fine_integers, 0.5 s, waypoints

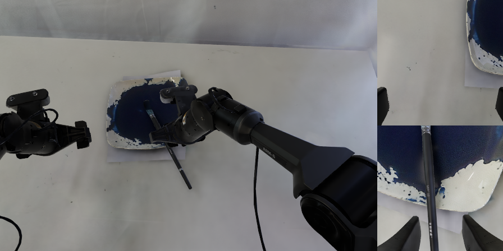R 373 46 77, 25 33 -91, 39 -90 -21, 39. L 319 289 133, 45 -4 -89, 17 -98 13, 99. Camera -5 0 711, 55 3 -84, 5 -100 0
37261,4563,7732,-27758,-5151,-4575,3898,31905,28939,13291,29576,2971,6982,9885

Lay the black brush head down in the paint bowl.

34943,4542,8091,-29420,-7277,-5359,3992,26382,29432,13771,29802,1857,10227,9980
